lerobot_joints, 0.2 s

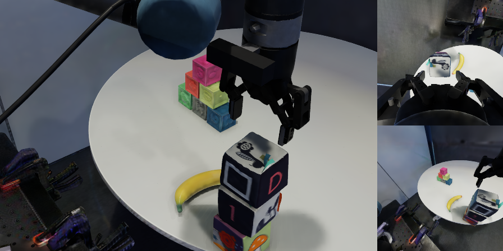R joints -226 -82 100 -107 -90 127, 467 -284 287, 0 0 -100, -13 99 0, 85. Camera 40 -646 719, 49 62 -62, 78 -62 0
{"j1.pos": -225.6, "j2.pos": -82.2, "j3.pos": 99.9, "j4.pos": -107.5, "j5.pos": -89.9, "j6.pos": 126.8, "grip.pos": 100}

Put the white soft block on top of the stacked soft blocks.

{"done": true}
